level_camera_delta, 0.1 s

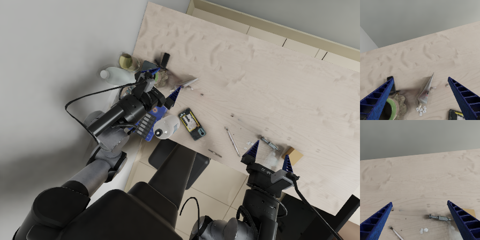R 199 567 -190, 33 60 73, 90 3 -43, 103. L -168 571 55, 52 61 60, 76 -1 -65, 103. Camera 789, -21 96 -17, 98 21 0

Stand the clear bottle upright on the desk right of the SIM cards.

R488501500501494500500
